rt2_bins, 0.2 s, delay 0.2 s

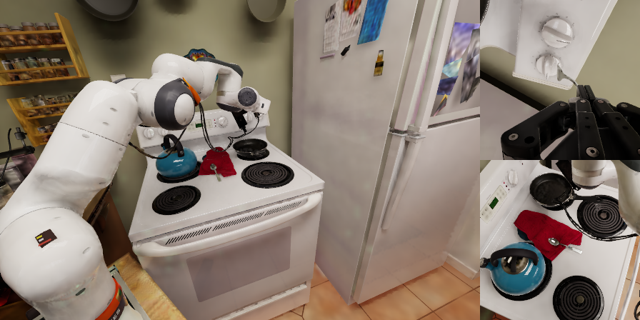R 909 211 265, 81 52 -27, 0 47 88, 3. Camera 39 -435 462, 67 60 -43, 64 -77 -9

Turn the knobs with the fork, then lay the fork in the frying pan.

0 128 128 128 128 128 128 254
